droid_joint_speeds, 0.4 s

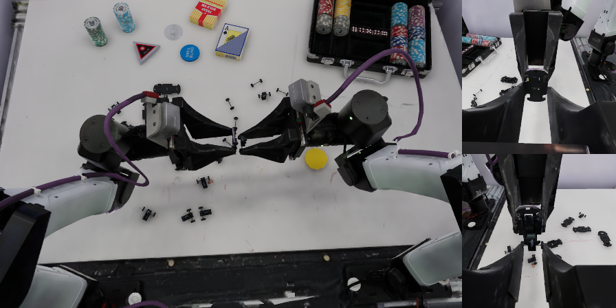R joints 25 92 31 69 -66 8, 245 -18 186, -2 100 7, 100 2 -1, 28. L joints -26 90 30 76 62 -14, 242 17 207, 2 -99 12, -100 -2 0, 28. Camera -24 28 803, 37 -2 -93, -7 -100 0

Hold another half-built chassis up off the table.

[0.06, 0.02, 0.01, 0.00, 0.06, 0.00, 1.00, 0.00, 0.00, 0.00, 0.00, 0.00, 0.00, 1.00]
